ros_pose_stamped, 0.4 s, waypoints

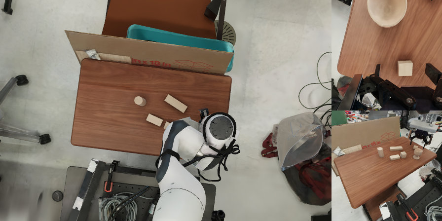R 563 -190 23, -1 1 -100, 90 44 0, 88. Camera 546 -41 1333, 4 1 -100, 17 -99 0
pose: {position: {x: 0.5632, y: -0.1900, z: 0.0234}, orientation: {x: -0.530, y: -0.848, z: -0.004, w: 0.008}}
gripper: {position: 0.0878}

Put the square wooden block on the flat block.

pose: {position: {x: 0.5729, y: -0.1970, z: 0.0164}, orientation: {x: -0.524, y: -0.852, z: 0.001, w: -0.003}}
